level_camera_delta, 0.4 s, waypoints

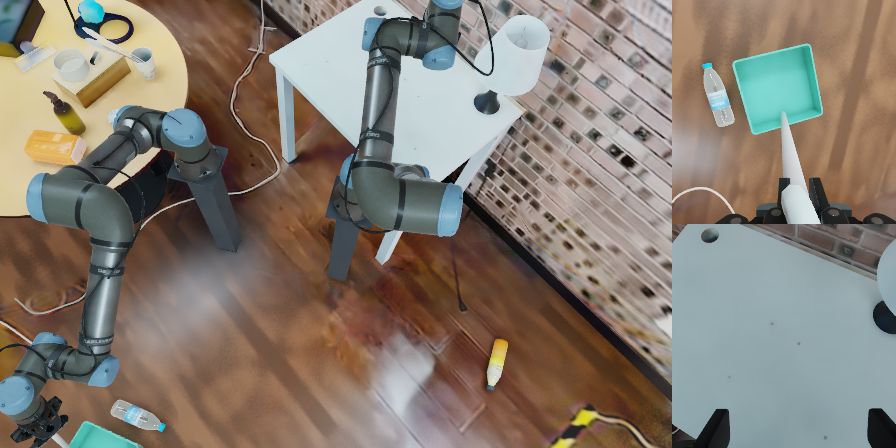R 337 1012 1015, 13 90 42, 94 2 -35, 88. L -720 1460 -3, -19 95 -24, -55 -31 -77, 15. Camera 2200, 6 92 40, 100 -6 0

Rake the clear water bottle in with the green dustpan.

R580538406488540510500 L510566527501500500485
